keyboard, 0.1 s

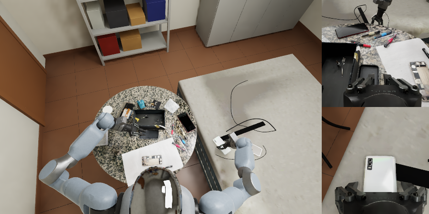R 505 1445 463, -22 93 30, 83 1 56, 95. L -112 1126 433, 70 71 1, 2 -1 -100, 21. Camera 1235, 0 87 49, 100 0 0

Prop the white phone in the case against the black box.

R> f2
